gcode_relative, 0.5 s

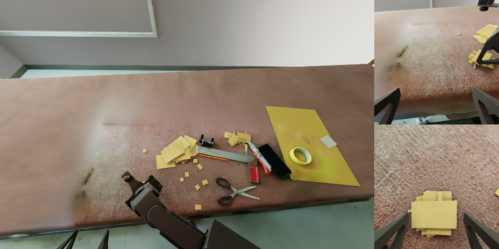R 512 149 32, 28 31 -91, 75 -67 1, 76. L 376 291 76, 94 -1 -35, -2 -100 -3, 99. Camera 426 -17 658, 55 -2 -84, -1 -100 1

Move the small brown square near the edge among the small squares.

T1 G91 G1 X-7.7 Y-19.9 Z18.5 A0.0 B0.2 C-5.2 S72.5
